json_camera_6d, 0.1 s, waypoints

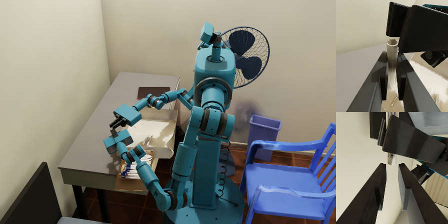R -304 77 1790, -65 54 -54, 76 42 -49, 15. L -305 111 1811, -37 -41 84, 88 -45 17, 9. Camera 1290, 0 -83 -56
{"right": {"position": [-0.304, 0.077, 1.790], "rotation": [0.034, 0.730, 0.683, 0.761, 0.424, -0.490], "gripper": 0.015}, "left": {"position": [-0.305, 0.111, 1.811], "rotation": [-0.306, -0.798, -0.520, 0.878, -0.447, 0.169], "gripper": 0.009}}

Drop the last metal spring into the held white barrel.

{"right": {"position": [-0.304, 0.078, 1.790], "rotation": [0.034, 0.727, 0.686, 0.758, 0.429, -0.492], "gripper": 0.014}, "left": {"position": [-0.306, 0.110, 1.810], "rotation": [-0.306, -0.794, -0.526, 0.878, -0.449, 0.166], "gripper": 0.000}}
